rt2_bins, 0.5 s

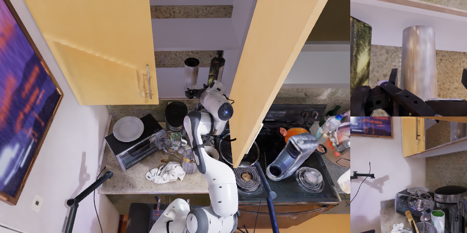R 578 -136 702, 85 26 -46, -30 96 -2, 83. Camera -254 -26 1528, 61 0 -79, 0 -100 0

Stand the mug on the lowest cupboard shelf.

0 110 130 72 126 127 128 101
